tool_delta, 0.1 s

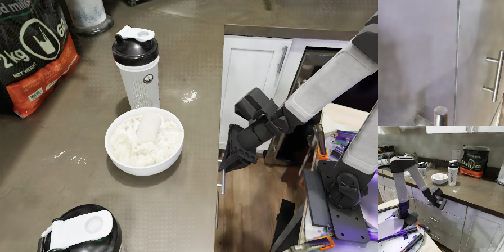R 94 615 384, -55 83 6, 82 56 -10, 10. Camera 493, 0 75 66, 100 0 0

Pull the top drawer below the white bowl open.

R493526488490497498490
